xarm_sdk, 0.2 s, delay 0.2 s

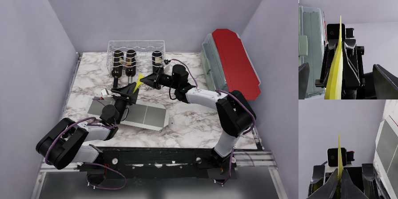R 361 68 224, 43 90 -7, 12 -14 -98, 4. L 316 112 215, 94 -30 16, -13 12 98, 66. Camera -110 43 852, 49 -1 -87, -1 -100 0
right.set_servo_cartesian([360.6, 67.8, 223.8, -94.3, -9.3, -24.6])
right.set_gripper_position(35)
left.set_servo_cartesian([315.5, 112.1, 215.5, 80.9, 4.5, 71.5])
left.set_gripper_position(644)

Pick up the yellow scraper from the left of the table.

right.set_servo_cartesian([360.6, 67.8, 223.9, -94.3, -9.3, -24.7])
right.set_gripper_position(0)
left.set_servo_cartesian([315.4, 111.0, 215.6, 81.0, 4.0, 71.5])
left.set_gripper_position(239)
